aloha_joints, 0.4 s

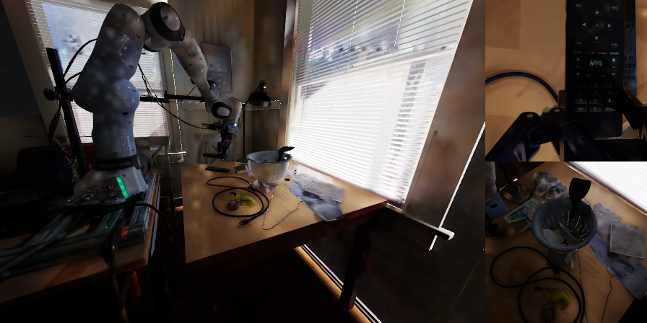R joints 37 25 -11 -122 31 136 48, 463 280 144, -22 21 -95, 71 70 -1, 56. Camera 171 -675 387, 40 87 -28, 91 -42 0
[0.641, 0.440, -0.195, -2.131, 0.537, 2.378, 0.839, 0.63]

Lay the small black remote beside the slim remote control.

[0.644, 0.603, -0.099, -2.142, 0.663, 2.572, 0.768, 0.18]
